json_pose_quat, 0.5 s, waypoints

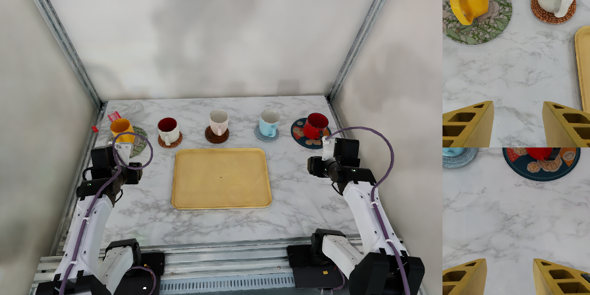R 272 -335 147, 64 -3 -77, -6 -100 -1, 35. L 278 315 158, 68 -2 -73, -4 -100 0, 36. Camera -166 36 897, 57 -4 -82, -5 -100 1
{"right": {"position": [0.272, -0.335, 0.147], "rotation": [0.007, 0.939, -0.030, 0.343], "gripper": 0.035}, "left": {"position": [0.278, 0.315, 0.158], "rotation": [0.006, 0.930, -0.017, 0.368], "gripper": 0.036}}

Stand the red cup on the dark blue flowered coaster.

{"right": {"position": [0.277, -0.331, 0.162], "rotation": [0.003, 0.928, -0.012, 0.373], "gripper": 0.036}, "left": {"rotation": [0.006, 0.930, -0.016, 0.368]}}
